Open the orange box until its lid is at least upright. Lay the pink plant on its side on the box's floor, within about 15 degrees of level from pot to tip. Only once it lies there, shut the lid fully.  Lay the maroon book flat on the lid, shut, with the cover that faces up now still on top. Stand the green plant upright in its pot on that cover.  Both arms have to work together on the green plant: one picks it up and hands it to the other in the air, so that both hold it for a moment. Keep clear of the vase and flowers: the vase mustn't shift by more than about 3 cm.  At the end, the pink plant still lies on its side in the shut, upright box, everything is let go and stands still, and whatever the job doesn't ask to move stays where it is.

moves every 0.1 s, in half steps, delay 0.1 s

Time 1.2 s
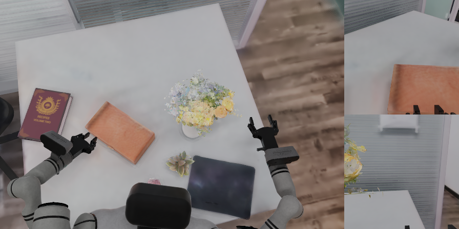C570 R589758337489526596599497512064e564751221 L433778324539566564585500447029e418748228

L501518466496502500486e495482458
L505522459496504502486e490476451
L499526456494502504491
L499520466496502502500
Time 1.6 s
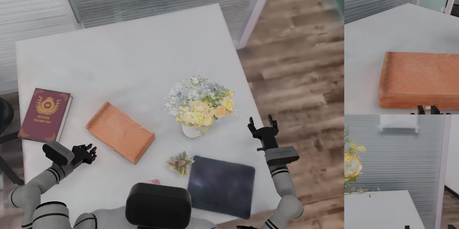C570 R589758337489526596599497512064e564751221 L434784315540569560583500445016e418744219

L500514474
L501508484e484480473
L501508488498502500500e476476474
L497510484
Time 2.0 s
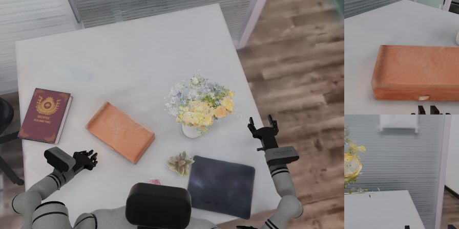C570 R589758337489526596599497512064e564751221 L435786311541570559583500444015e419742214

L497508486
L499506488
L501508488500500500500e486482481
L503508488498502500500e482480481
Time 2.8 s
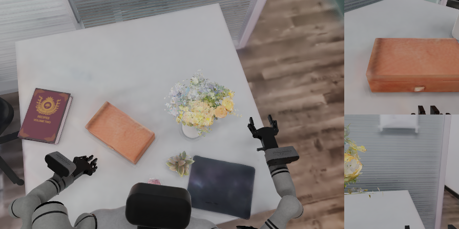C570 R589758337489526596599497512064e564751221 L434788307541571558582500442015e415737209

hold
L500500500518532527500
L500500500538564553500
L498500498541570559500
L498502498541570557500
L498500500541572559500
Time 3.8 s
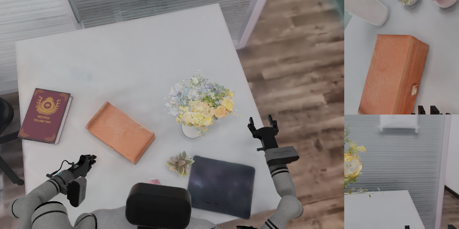C570 R589758337489526596599497512064e564751221 L435788307541570558472570435015e408732207

L496502500502506506500
hold
hold
hold
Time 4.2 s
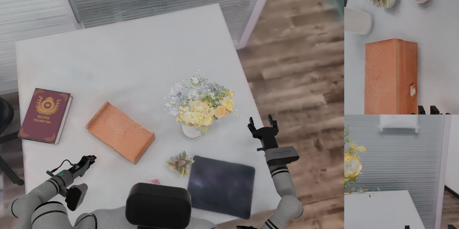C570 R589758337489526596599497512064e564751221 L434788307541571558460571442015e407731207

hold
L513512517506500496500
L527526532511500493500
L537532541515500489500
L542534547515498487500
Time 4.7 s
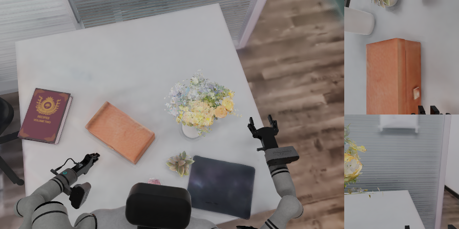C570 R589758337489526596599497512064e564751221 L439793312544565562461576448015e410735209

L537528543513498489500
L533522538511498491500
L520512527506498494500
L516502521e487504513
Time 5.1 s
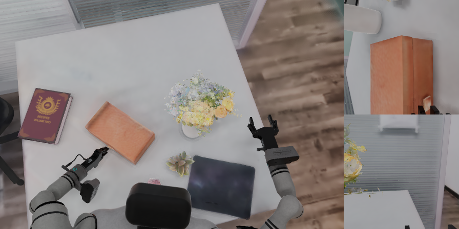C570 R589758337489526596599497512064e564751221 L445798319547558566466581453015e415740213

L511498517e481498512
L505500512
L505496510504500498500
L505490508508500495500
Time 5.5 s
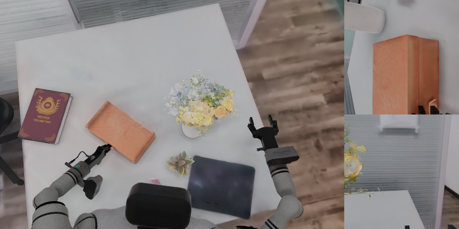C570 R589758337489526596599497512064e564751221 L447798321548557567467582454015e414740214

L505478508515500489500
L505466510521498484500e507496489
L505458514524496478508e516502495
L509454515528498476508
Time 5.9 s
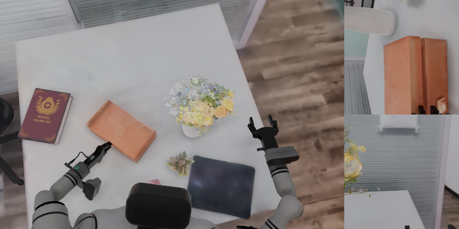C570 R589758337489526596599497512064e564751221 L448793323552545573472589465016e415740214

L513450517530498474512
L518446523530498472508
L520446527530500474508
L520446527532500475500e507520536
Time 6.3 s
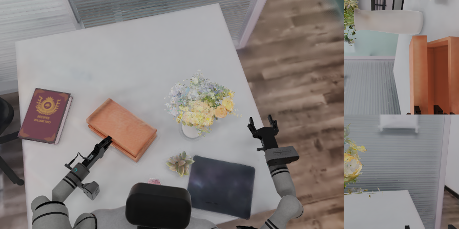C570 R589758337489526596599497512064e564751221 L450783327557516581490599487029e420744217

L533430542511500489500e485500507
L543416557490500503500
L541420563487500515500
L539444565483498517500
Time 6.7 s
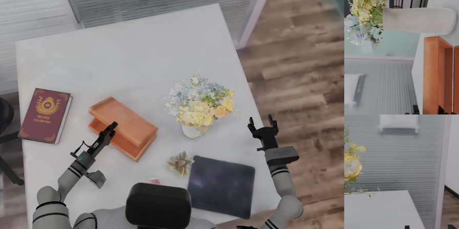C570 R589758337489526596599497512064e564751221 L458769336558513581495599488032e416744220

L537460561489500517500
L519476537501504516500
L519482535503504516500e482502552
L527482542494500506500
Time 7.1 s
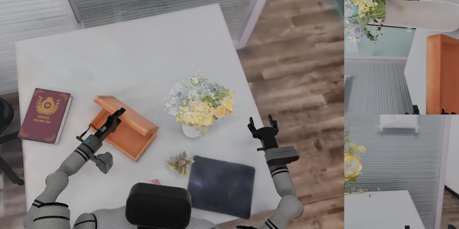C570 R589758337489526596599497512064e564751221 L465763347556525579489597477032e400740233

L523482532501502510500
L520490527498500506500
L520500529494500504500
L524494528496502504500
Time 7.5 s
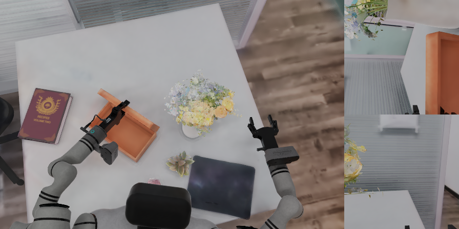C570 R589758337489526596599497512064e564751221 L469760353555530578483595475032e405744240

L518498523
L511498515498500502500
L507500511
L509500511
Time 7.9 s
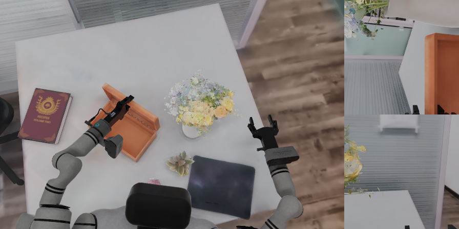C570 R589758337489526596599497512064e564751221 L472760356555532577481595474032e408746245

L509502513498500502500
L507502513
L507500511e498498520
L505504508e493496515
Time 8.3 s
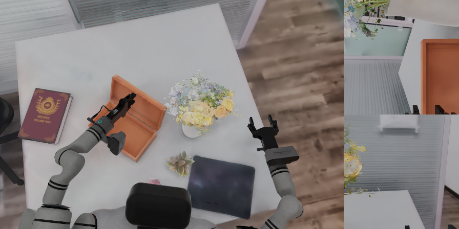C570 R589758337489526596599497512064e564751221 L474760359555533577481594472032e409747248

L502502506
hold
hold
hold
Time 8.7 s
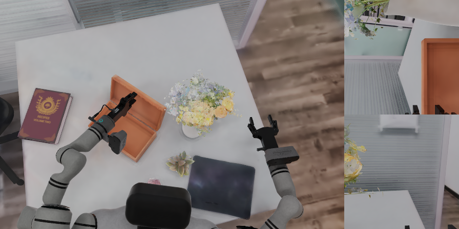C570 R589758337489526596599497512064e564751221 L474761360555533577481594473032e408746249

hold
L484490477492500499500
L469480456484500495500
L459484443480502496500
L461492437477502494500
L465494441477502494500
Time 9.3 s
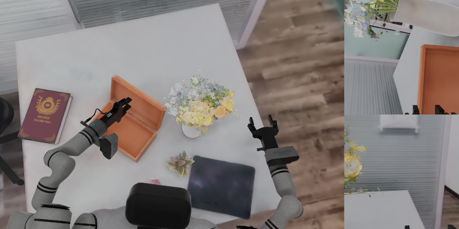C570 R589758337489526596599497512064e564751221 L468756349557540571485591461032e401742246

L475508438473502492508
L485522431467504491508
L495532432463504489512
L501534436463504489508
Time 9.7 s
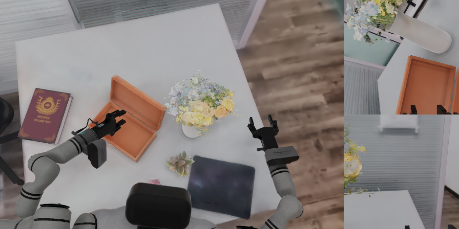C570 R589758337489526596599497512064e564751221 L465760336562551559491580441042e394737241

L503536436465504489511
L501536438463502487507
L503540438463502487516
L503540438467504489513
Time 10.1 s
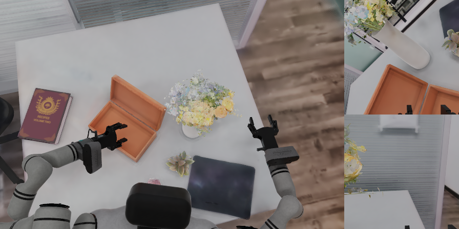C570 R589758337489526596599497512064e564751221 L466766325568557546496565424054e391734240

L503528458477502494508
L503528458479502494500
L506538445473504490500
L502534454475502492500
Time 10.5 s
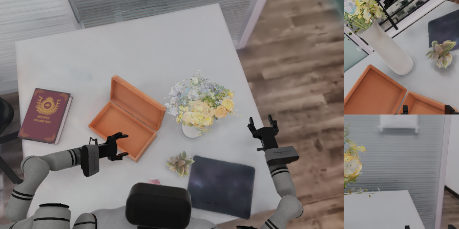C570 R589758337489526596599497512064e564751221 L467774313573560531498548412064e391733238

L505532456479502492500
L506540447475502490500
L506540447475502490500
L506540451477502490500e517514487
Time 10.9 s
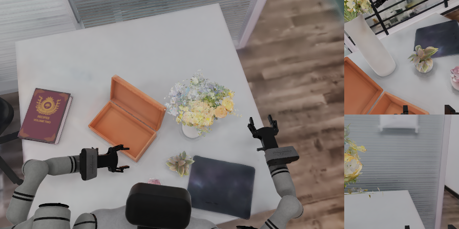C570 R589758337489526596599497512064e564751221 L468781305577560522499535406064e392734236

L508544447475502490500
L510546443475502490500
L508542447477502492500
L506538453479502492500
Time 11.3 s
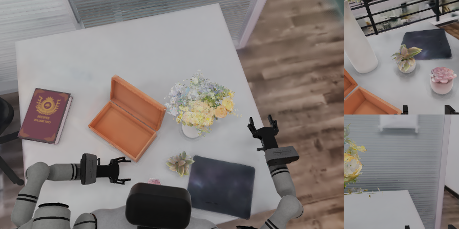C570 R589758337489526596599497512064e564751221 L469791293581558509499517401064e395736234

L507530463483502493500
L506524469488500495500
L506518475490500495500
L505510484494500496500
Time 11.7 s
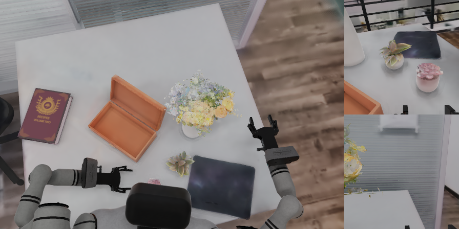C570 R589758337489526596599497512064e564751221 L469797287583556504499508400064e396737233

L505506488496502496500
L503508488494502496500
L503510488494502496500
L505506488
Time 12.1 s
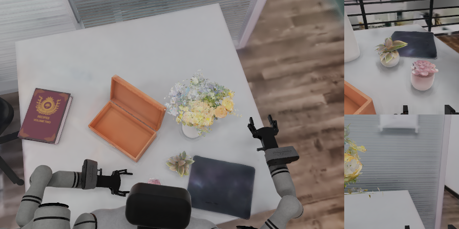C570 R589758337489526596599497512064e564751221 L469799285584555501499503400064e397738234

L505506488496500496500
L503508488494500496500
L503506488
L506500494
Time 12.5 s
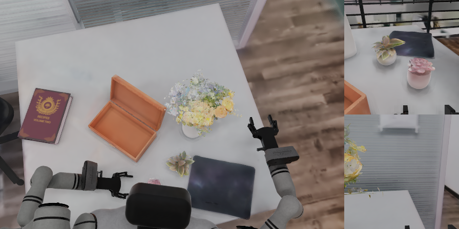C570 R589758337489526596599497512064e564751221 L470801282585553499499500400064e398739234

L504500496
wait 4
L528504498499500492500
L552510500499500486500
L568510503499500482500
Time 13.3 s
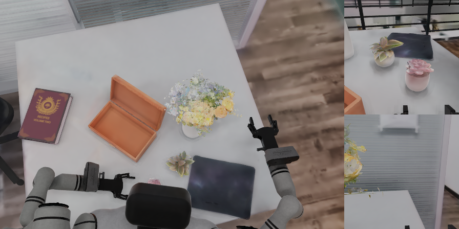C570 R589758337489526596599497512064e564751221 L475803281587549498498500400064e400741235

L573510504501500482500
L552506502501500488500
L546502504
L548504504500498498500
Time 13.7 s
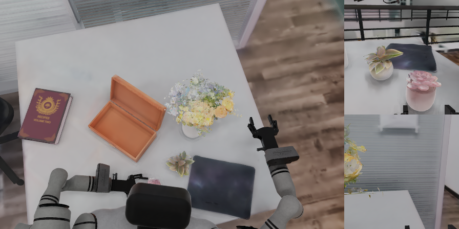C570 R589758337489526596599497512064e564751221 L486805281591542498498500400064e407745237

L550502502
L542502503
L526502504
L514500503
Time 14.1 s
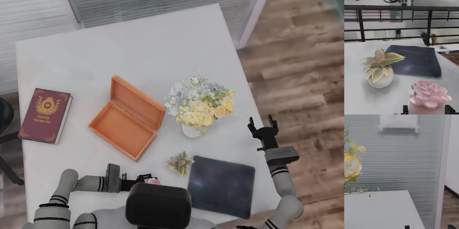C570 R589758337489526596599497512064e564751221 L494805281591541499499499400064e410747236

L506500504500500500460
L502498502500500500460
L500500502502500500460
L500500502502500500460
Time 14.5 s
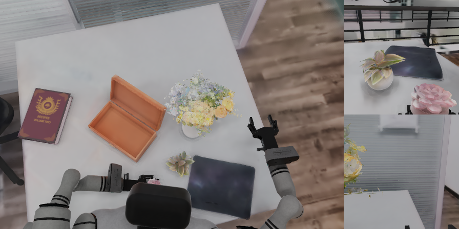C570 R589758337489526596599497512064e564751221 L495805281591541498498500400051e411747237

L500500502500500500460
hold
L496474502
L490448501
